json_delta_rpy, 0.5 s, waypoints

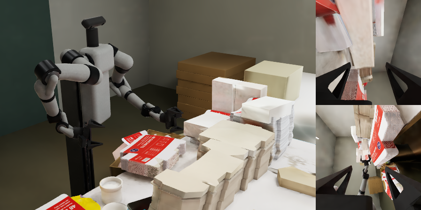R 123 -198 148, 85 49 -17, -15 -8 -99, 89. L 416 160 124, 94 -31 10, -10 1 99, 89. Camera 928 -1587 881, -33 88 -34, 94 35 0

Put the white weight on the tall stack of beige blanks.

{"right": {"position": {"x": 0.1, "y": 0.1, "z": 0.1}, "rotation": {"roll": 0.1, "pitch": -0.1, "yaw": 0.0}}, "left": {"position": {"x": -7.4, "y": -21.8, "z": -14.9}, "rotation": {"roll": -3.8, "pitch": 4.3, "yaw": -1.5}}}
